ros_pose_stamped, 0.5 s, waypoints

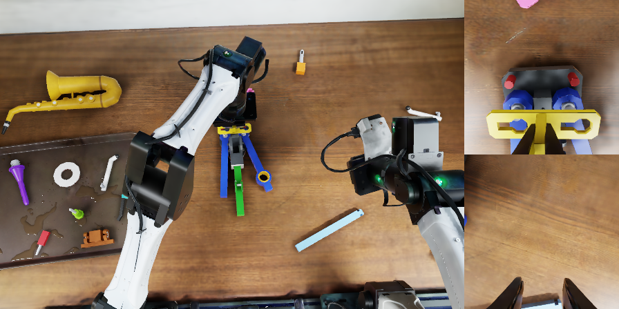R 272 -225 173, 47 13 -87, 26 -97 0, 28. L 421 15 71, 2 -2 -100, 2 -100 2, 7. Camera 27 35 890, 36 -1 -93, -4 -100 0
right_pose: {position: {x: 0.2722, y: -0.2247, z: 0.1730}, orientation: {x: -0.959, y: -0.126, z: -0.250, w: 0.033}}
right_gripper: {position: 0.0281}
left_pose: {position: {x: 0.4212, y: 0.0153, z: 0.0714}, orientation: {x: 1.000, y: 0.010, z: 0.010, w: 0.012}}
left_gripper: {position: 0.0069}

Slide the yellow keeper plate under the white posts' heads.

left_pose: {position: {x: 0.4179, y: 0.0207, z: 0.0648}, orientation: {x: 1.000, y: 0.020, z: 0.023, w: -0.001}}
left_gripper: {position: 0.0000}
